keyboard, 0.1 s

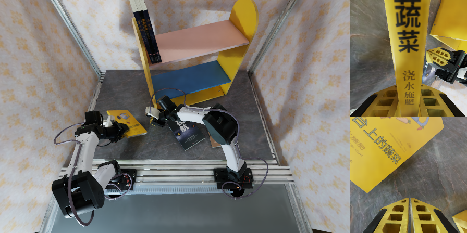R -139 804 412, -74 67 4, 6 1 100, 0. L -256 743 325, 54 73 41, 53 -68 50, 12. Camera 854, 0 87 48, 100 0 0

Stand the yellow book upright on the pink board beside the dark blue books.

L> x12
